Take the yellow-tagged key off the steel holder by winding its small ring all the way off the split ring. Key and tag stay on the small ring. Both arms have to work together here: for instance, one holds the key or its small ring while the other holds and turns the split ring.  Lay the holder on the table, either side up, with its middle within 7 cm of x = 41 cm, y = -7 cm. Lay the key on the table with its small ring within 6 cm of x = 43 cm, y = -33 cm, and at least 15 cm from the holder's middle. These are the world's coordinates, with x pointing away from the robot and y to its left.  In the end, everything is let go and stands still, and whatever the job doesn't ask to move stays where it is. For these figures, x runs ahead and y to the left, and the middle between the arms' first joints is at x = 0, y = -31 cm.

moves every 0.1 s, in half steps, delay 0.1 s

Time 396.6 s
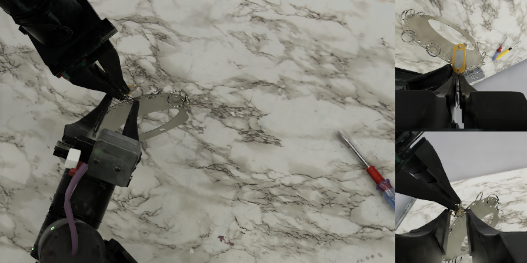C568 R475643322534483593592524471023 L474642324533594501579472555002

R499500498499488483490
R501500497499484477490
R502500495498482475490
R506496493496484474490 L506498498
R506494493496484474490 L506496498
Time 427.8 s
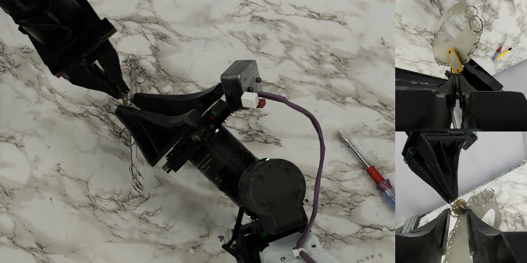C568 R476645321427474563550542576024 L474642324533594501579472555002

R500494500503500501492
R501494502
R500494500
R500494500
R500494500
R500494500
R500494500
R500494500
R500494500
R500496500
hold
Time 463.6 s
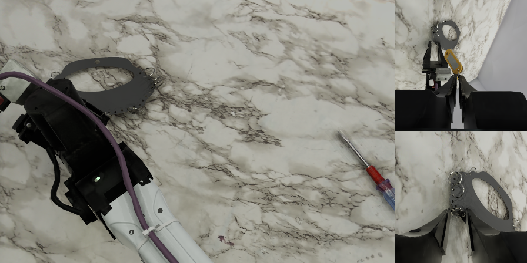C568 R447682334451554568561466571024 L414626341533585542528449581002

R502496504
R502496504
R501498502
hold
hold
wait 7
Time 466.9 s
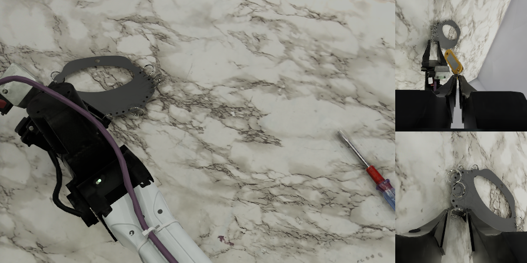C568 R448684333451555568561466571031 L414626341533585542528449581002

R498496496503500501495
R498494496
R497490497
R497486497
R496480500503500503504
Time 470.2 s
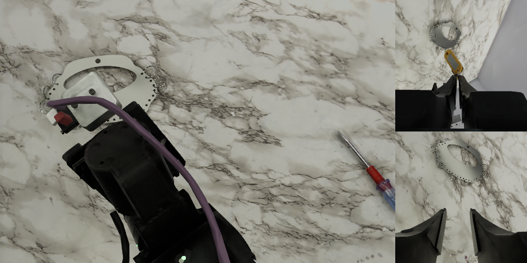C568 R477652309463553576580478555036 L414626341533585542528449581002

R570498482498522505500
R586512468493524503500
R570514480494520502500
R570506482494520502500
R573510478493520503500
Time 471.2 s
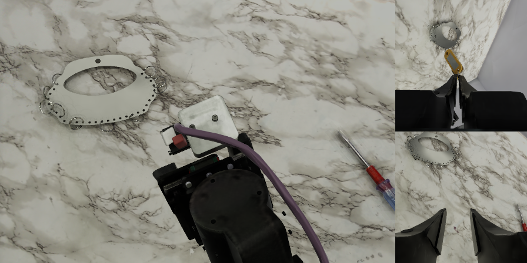C568 R500644298475549583592486536036 L414626341533585542528449581002

R573528472488518498500
R572524470487520499500
R573528467485520500500
R588538457482522499500
R572538466483518496500
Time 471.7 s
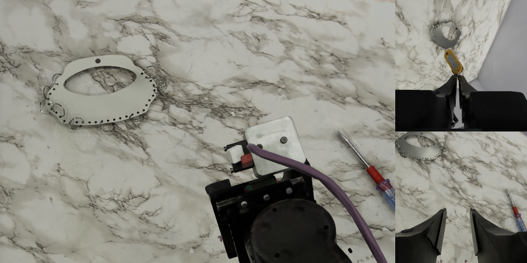C568 R514641293483548586596490525036 L414626341533585542528449581002

R572534466484518498500
R572534466482518499500
R587542455480522500500
R570540464482518499500
R564536462482516499500
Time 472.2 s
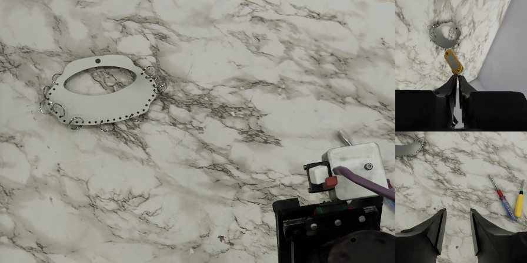C568 R529639286493548587599493512036 L414626341533585542528449581002

R564538462480516500500
R580542454477518501500
R564542462478514500500
R560540462479512502500
R559542460477512503500
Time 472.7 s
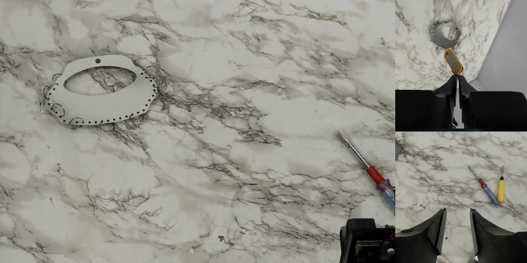C568 R542636280502548588600496499036 L414626341533585542528449581002

R566546455476514504500
R556542462477512503500
R543542467480508504500
R533546471478504505500
R534548473477504503500
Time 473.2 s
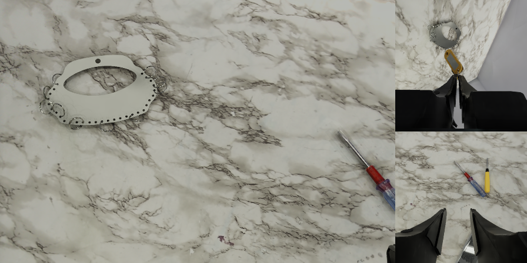C568 R553635275509549587600499490036 L414626341533585542528449581002

R531544476477504503500
R522542480479502502500
R516544482479500502500
R515540485481500501500
R515538485481500501500
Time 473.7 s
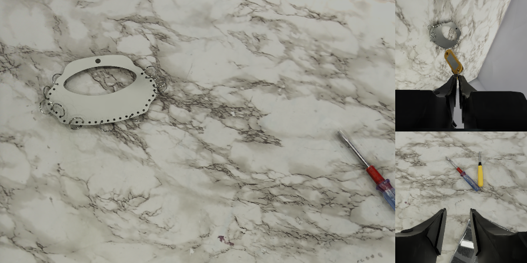C568 R559635272513551585599501485036 L414626341533585542528449581002

R515538485481500501500
R514538488481498501500
R509536490483498501500
R504536494483496501500
R500536496485494500500
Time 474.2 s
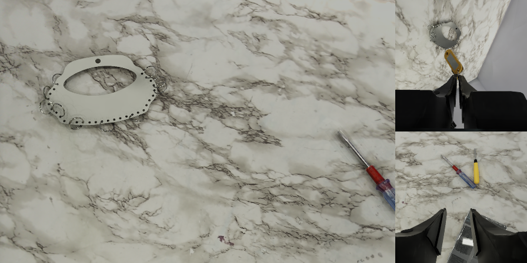C568 R561635270514552584598502482036 L414626341533585542528449581002

R498536496485494500500
R500536496485496500500
R500536496484496498500
R501536497484496498500
R501532497487496499500
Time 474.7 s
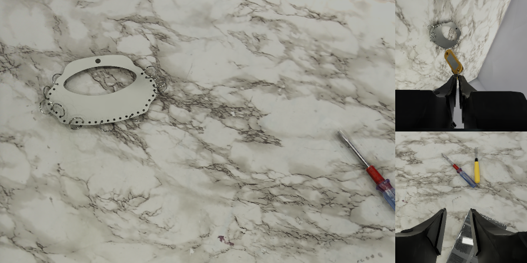C568 R561637270513555583599501484036 L414626341533585542528449581002

R499522498491498499500
R499508498
hold
R501496502
R501496502
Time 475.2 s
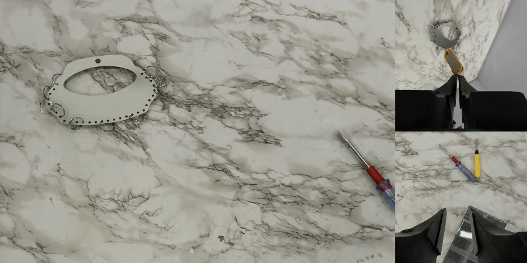C568 R561640270512558580599500485036 L414626341533585542528449581002

R501496502
R501496502
R501496502
R501496502
R501496502
R501496502
R501496502
L529510501500506500499
R501496502 L556522500500512500499
R501496502 L576528501500516500499
L588524504503518503499
L583512507508514503499
L577508509510512504499
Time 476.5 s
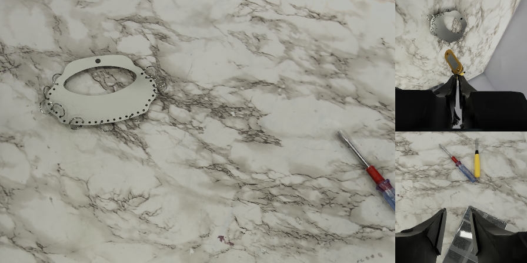C568 R561640270512558580599500485036 L427634340539586533536453581002

L577510509510512504499
L580512510510512504499
L580514510510512504499
L580516510510512504499
L580520510508512503499
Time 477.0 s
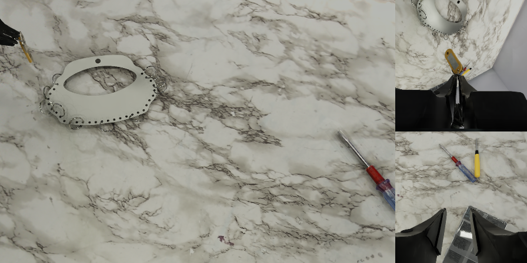C568 R561640270512558580599500485036 L446639339541586528545453576002

L576524512508510503499
L578530511506510504499
L580540510503510503499
L578544511503508503499
L579546508503508503499
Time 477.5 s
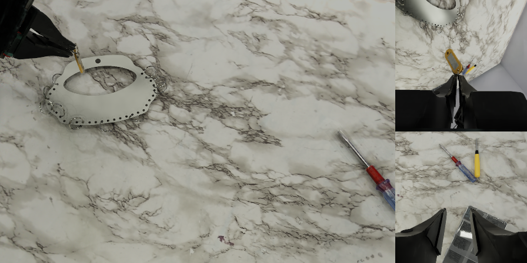C568 R561640270512558580599500485036 L460644338543587525552454572002

L578544506505508502499
L577542507505506502499
L578544504505506502499
L580546504505506502499
L577548503505504502499
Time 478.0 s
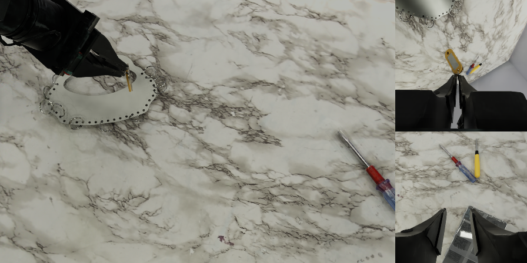C568 R561640270512558580599500485036 L475652336544587521557455568002

L579548502505504502499
L579548502505504502499
L577546503507504501499
L578548500507504501499
L580548499507504501499
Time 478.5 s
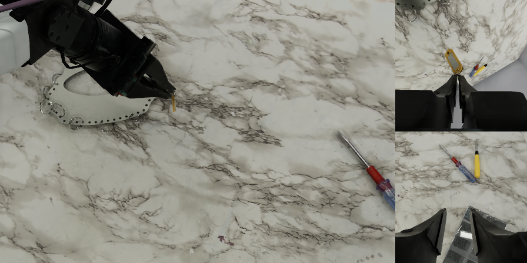C568 R561640270512558581599500485036 L490662333544588517562456565002

L578546500507504501499
L580548499507504501499
L583542502506504500499
L586532508510504498499
L580522504511502495499
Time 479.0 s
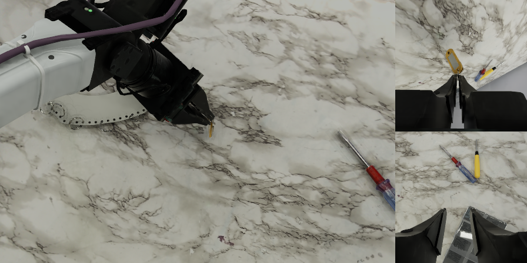C568 R561640270512558581599500485036 L503674328542590512566460563002

L571518499511500495499
L562516492511498495499
L556520490510498498499
L550526490508496499499
L544530490508496499499
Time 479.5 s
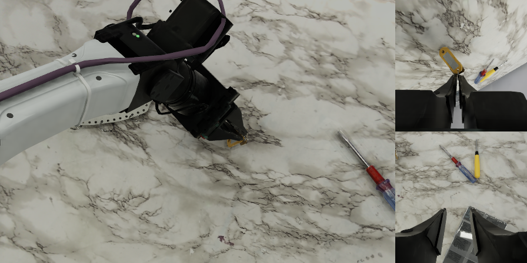C568 R561640270512558581599500485036 L514678324544589513567458561002

L532524498506496500499
L525524498506496500499
L523524499506496500499
L523524497506498500499
L519520499506498500499
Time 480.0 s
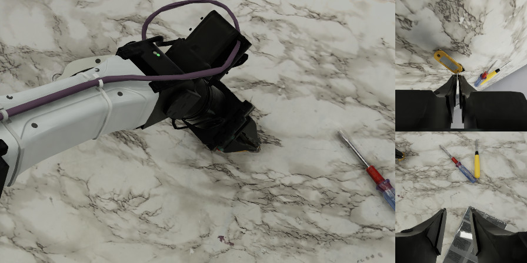C568 R561640270512558581599500485036 L518682322544589514566457562002

L517518499
L515518500506498500499
L515520500505498502499
L514518498
L513518499
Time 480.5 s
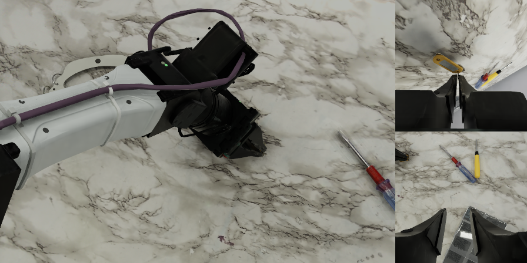C568 R561640270512558581599500485036 L520685320544589514566457562002

L513514501
L512508504506500500499
L512506504506500500499
L510506504506500500499
L510506502506500500499
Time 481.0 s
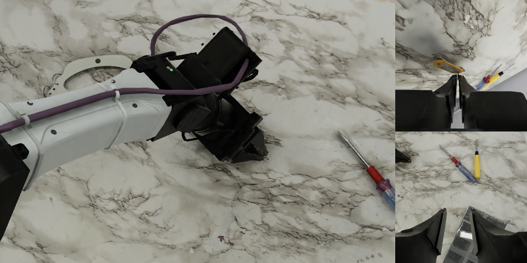C568 R561640270512558581599500485036 L520686320544589514566457562002

L510506502506500500499
L508506503
L507506501
L503506503
L499504503
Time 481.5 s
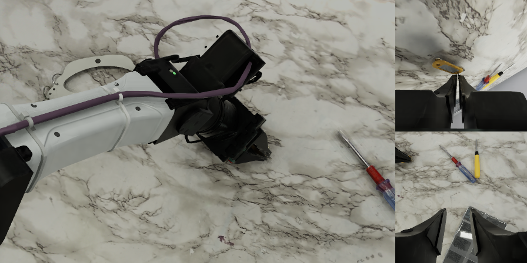C568 R561640270512558581599500485036 L522686320544588516566456561002

hold
hold
hold
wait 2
L500498500500500500514
L500500500500500500507
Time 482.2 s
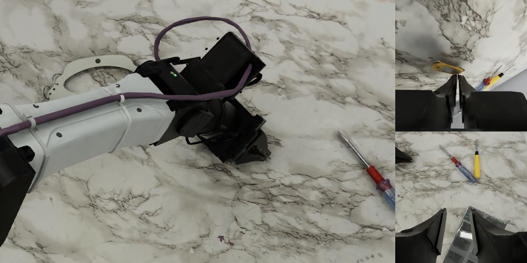C568 R561640270512558581599500485036 L521687321544588517566456561007

L500498500500500500509
L500496500
L500494500500500500509
L500492500500500500507
L500486500500500500511
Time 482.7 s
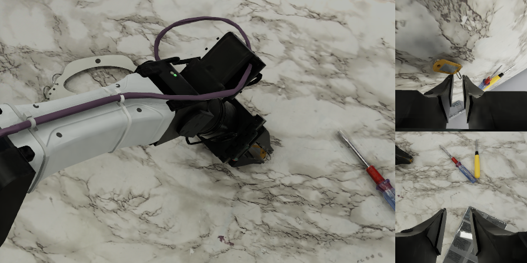C568 R561640270512558581599500485036 L521687321544588517566456561018

L500478500500500500507
L498458501500500500511
L497440499500500500507
L477414492501498497505
L457392485504496494500
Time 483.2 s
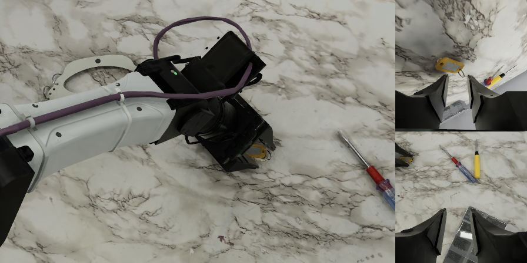C568 R561640270512558581599500485036 L520684320542589516567457561029

L437376479506492493500
L426376472506492493500
L420390475504490494500
L418408474503490497500
L414418471500490500500
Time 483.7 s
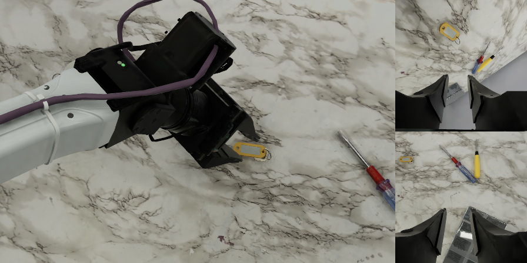C568 R561640270512558581599500485036 L508663315547586522561451562029

L416416470500490500500
L418414469502490499500
L415416468502490499500
L435444475501492502500
L458470483497496503500
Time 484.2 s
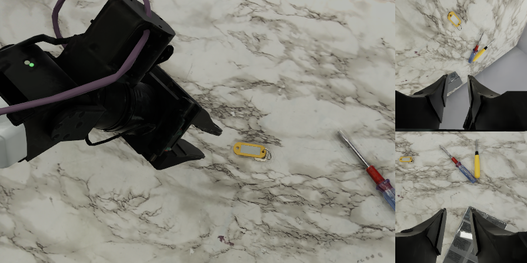C568 R561640270512558581599500485036 L497648311549583527556446563029

L476496488496498506500
L484508492494498507500
L487506495495498504500
L488504496
L490502498
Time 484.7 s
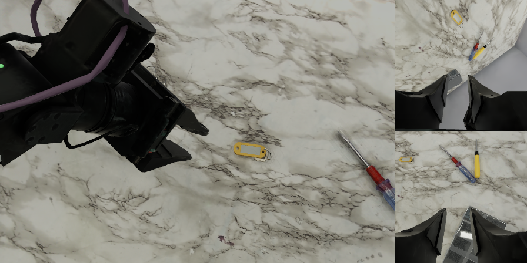C568 R561640270512558581599500485036 L495648310547584526557449564029

L493500499
L496498500
hold
hold
L501496502
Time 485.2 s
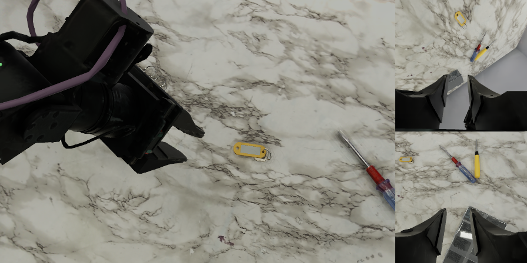C568 R561640270512558581599500485036 L494648310546585525557450565029

L503496501
L502496499
L502496499
L502496499
L502496499
L502496499
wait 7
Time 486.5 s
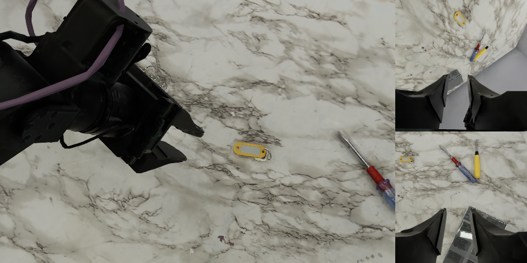C568 R561640270512558581599500485036 L494648309546585526557450565029

hold
hold
hold
hold
hold
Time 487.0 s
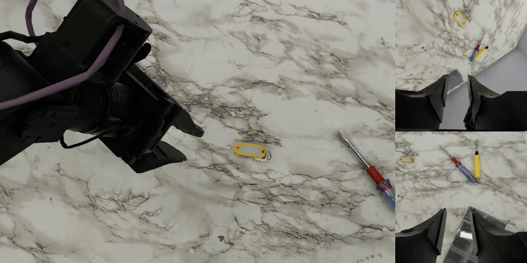C568 R561640270512558581599500485036 L494648309546585526557450565029

done
